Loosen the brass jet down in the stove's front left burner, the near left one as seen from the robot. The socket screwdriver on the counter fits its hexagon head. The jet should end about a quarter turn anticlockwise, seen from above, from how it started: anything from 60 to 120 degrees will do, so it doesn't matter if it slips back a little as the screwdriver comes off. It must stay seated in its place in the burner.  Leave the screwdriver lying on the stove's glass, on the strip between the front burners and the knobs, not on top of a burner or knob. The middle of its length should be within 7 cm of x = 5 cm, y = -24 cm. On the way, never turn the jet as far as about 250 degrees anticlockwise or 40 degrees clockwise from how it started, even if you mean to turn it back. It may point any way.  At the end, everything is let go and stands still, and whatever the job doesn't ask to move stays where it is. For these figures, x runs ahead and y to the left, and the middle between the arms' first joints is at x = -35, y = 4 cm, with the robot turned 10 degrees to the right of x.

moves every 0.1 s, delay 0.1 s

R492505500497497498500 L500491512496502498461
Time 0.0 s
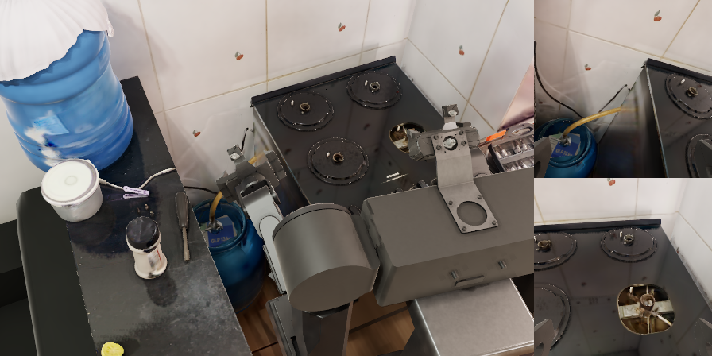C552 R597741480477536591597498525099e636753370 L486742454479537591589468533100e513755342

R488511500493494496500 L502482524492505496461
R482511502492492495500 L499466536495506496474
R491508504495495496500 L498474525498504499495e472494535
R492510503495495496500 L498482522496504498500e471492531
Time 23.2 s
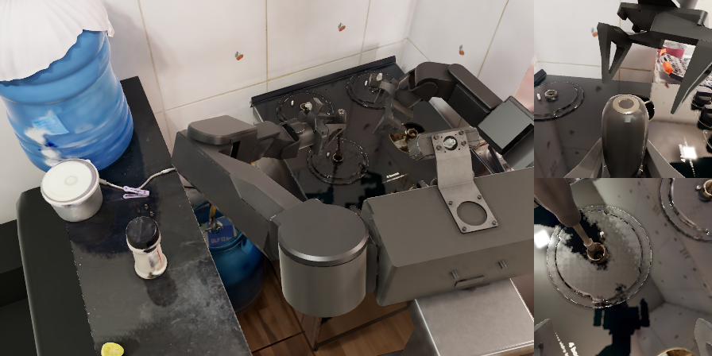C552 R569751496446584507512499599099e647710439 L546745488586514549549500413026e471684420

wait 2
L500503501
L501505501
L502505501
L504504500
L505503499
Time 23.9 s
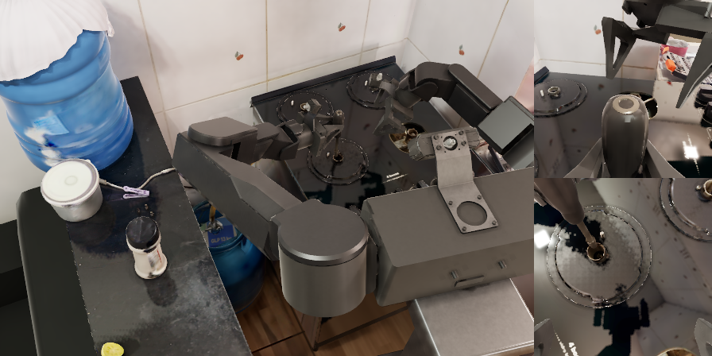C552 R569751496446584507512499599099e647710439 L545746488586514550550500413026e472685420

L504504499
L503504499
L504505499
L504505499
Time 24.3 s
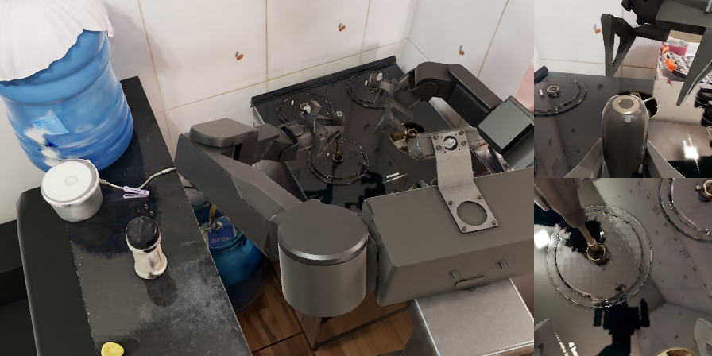C552 R569751496446584507512499599099e647710439 L545747489586514550550500413026e472686420

L504506499
L504507498
L503507499
L503505498
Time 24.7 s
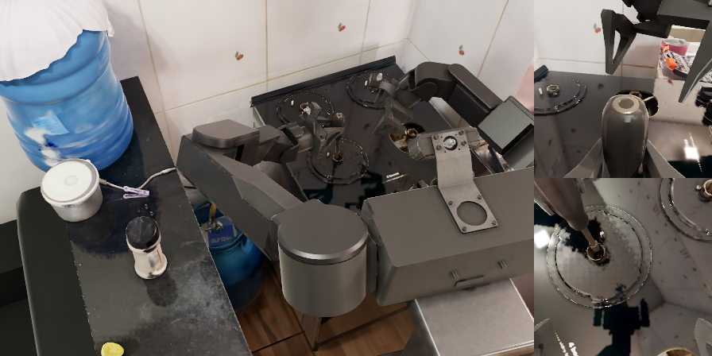C552 R569751496446584507512499599099e647710439 L545749489586513550550500413026e473687420

L503503499
L504502499
L504502499
L503501498
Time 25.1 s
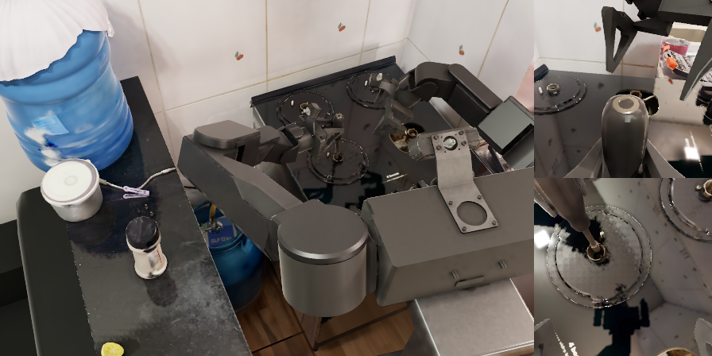C552 R569751496446584507512499599099e647710439 L545749489586513550550500414025e474687420

L503501498
L503501498
L503500498
L502500499
hold
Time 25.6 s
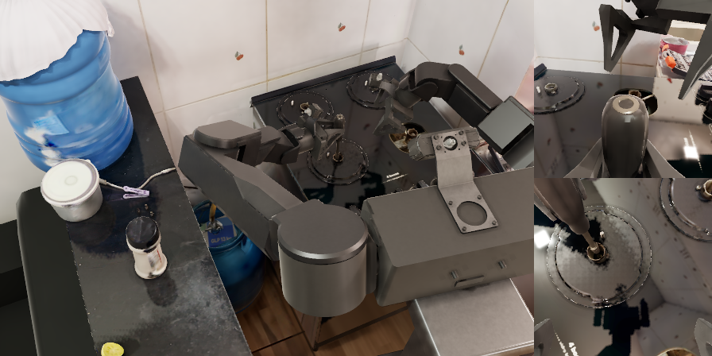C552 R569751496446584507512499599099e647710439 L546750489586514549550500413025e474688421

hold
L500503499
L499506499
L500506499
L499507500
L498507501
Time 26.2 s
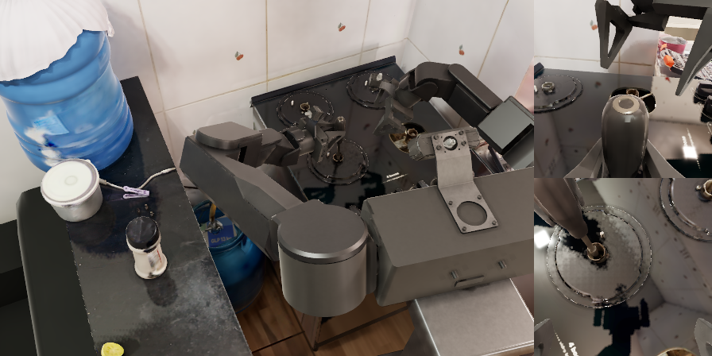C552 R569751496446584507512499599099e647710439 L546751488586513549549500413025e475688421

L498506502
L498507501
L498506501
L498505501
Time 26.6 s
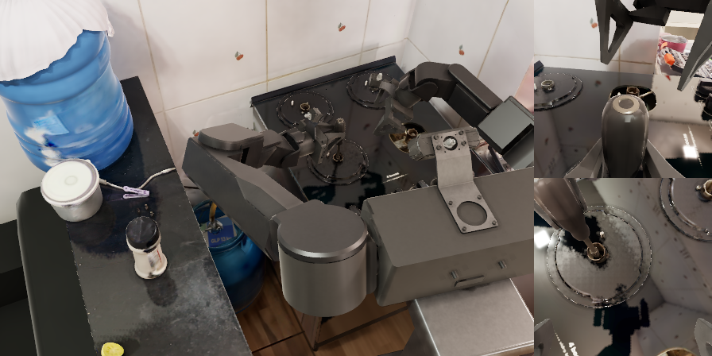C552 R569751496446584507512499599099e647710439 L546753488586513549549500413025e476690421

L498503500
L498501501
L498501501
L498501501
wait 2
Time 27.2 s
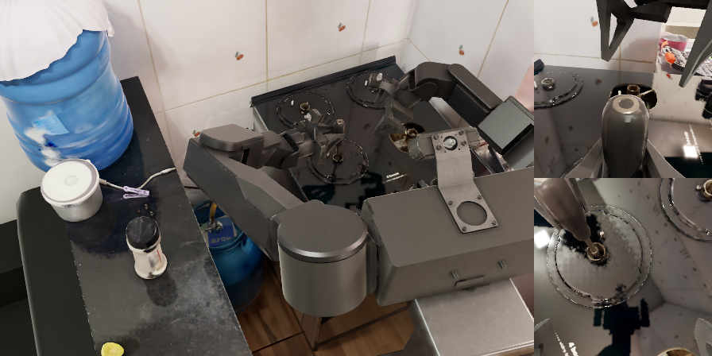C552 R569751496446584507512499599099e647710439 L546754488586513549549500413025e476690421

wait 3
L501498500
L502495500
L502493500
L501490500
L499495500
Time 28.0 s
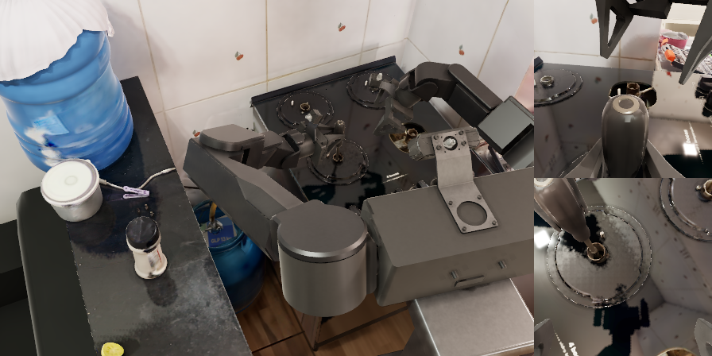C552 R569751496446584507512499599099e647710439 L546754488586515549549500413025e476690421

L499497501
L499500501
L497502501
L498500502
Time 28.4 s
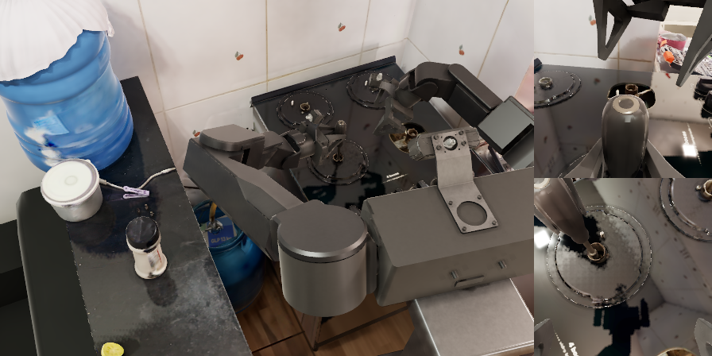C552 R569751496446584507512499599099e647710439 L547754488586514549549500413025e476690421

L499500502
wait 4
L502497501
L502495501
L502493500
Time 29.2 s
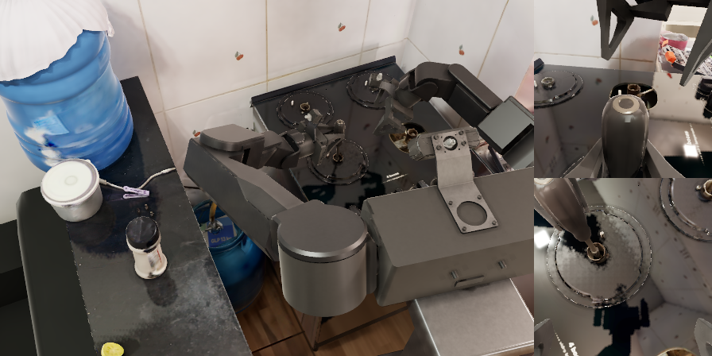C552 R569751496446584507512499599099e647710439 L546754488586514549550500413025e476690421

L501491500
L501494500
L499497501
L498500501
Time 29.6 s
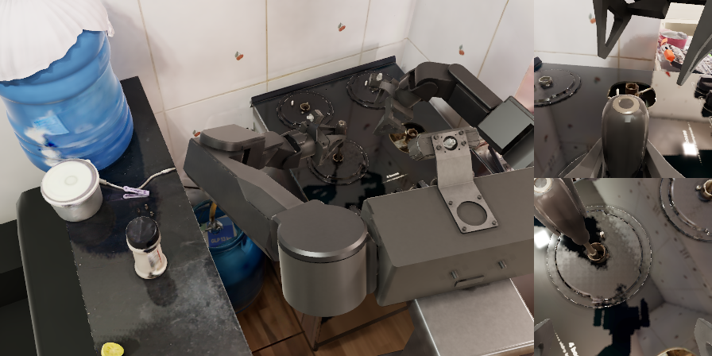C552 R569751496446584507512499599099e647710439 L547754488586515549549500413025e476690421

L498502502
L498501503
hold
hold
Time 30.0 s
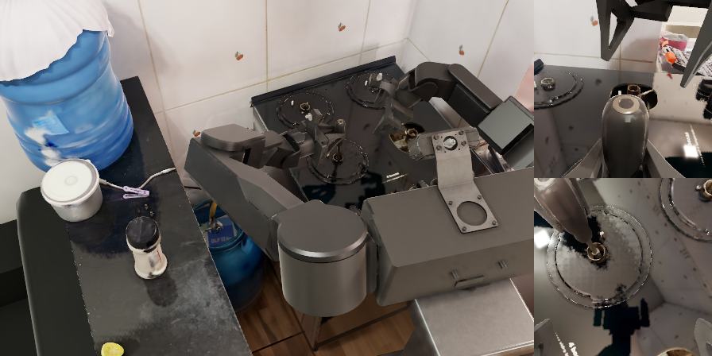C552 R569751496446584507512499599099e647710439 L547754488586514549549500413025e477690421

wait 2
L500501500
L499503499
L500504499
L500505500
L500504500
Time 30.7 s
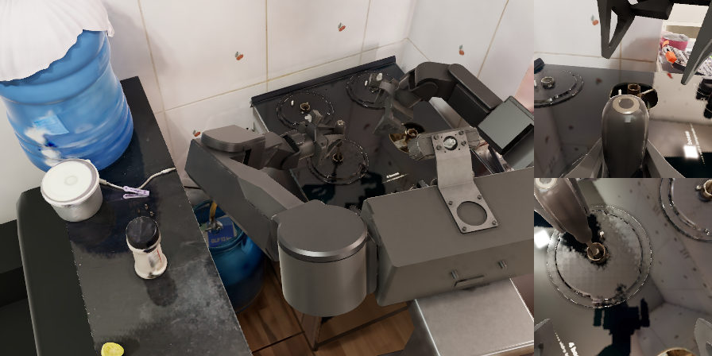C552 R569751496446584507512499599099e647710439 L546755488586513549550500413025e477691421

L500503500
L500503500
L501503501499500502490
L502504501499501503490
